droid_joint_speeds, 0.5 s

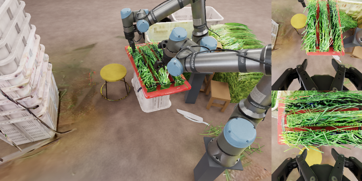R joints -80 -110 -100 -68 88 168, 561 -410 515, -15 -6 -99, -37 93 0, 88. L joints -124 -90 -119 -47 81 32, 321 -70 600, 12 -30 -95, -92 -38 1, 88. Camera 406 787 1291, 8 -69 -72, -99 -11 0

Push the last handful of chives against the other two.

[0.23, -0.08, -0.03, 0.03, 0.03, 0.23, 0.00, 0.30, 0.58, -0.41, -0.10, -0.20, 0.26, 0.00]
